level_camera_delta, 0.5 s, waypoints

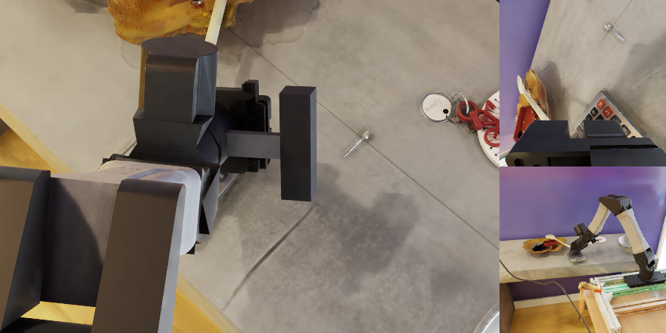R -59 729 396, 26 69 68, 3 70 -71, 0. Camera 763, 0 91 41, 100 0 0

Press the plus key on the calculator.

R499497504502498501500
